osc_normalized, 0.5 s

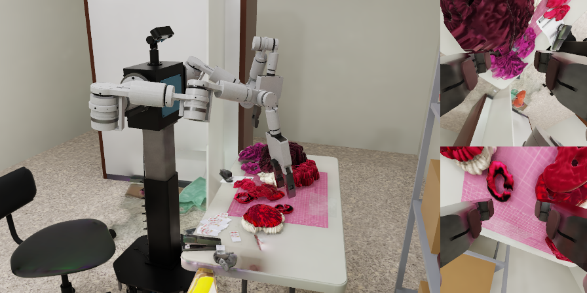R 668 -22 83, 18 13 -97, -58 82 0, 101. L 438 422 248, -9 -6 -99, -66 -74 10, 102. Camera 955 -1672 900, -33 88 -34, 94 35 0

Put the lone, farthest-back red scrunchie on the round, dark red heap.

[0.040, -0.250, -0.060, -0.033, 0.044, -0.054, -1.00, 0.000, 0.000, 0.000, 0.000, 0.000, 0.000, -1.00]
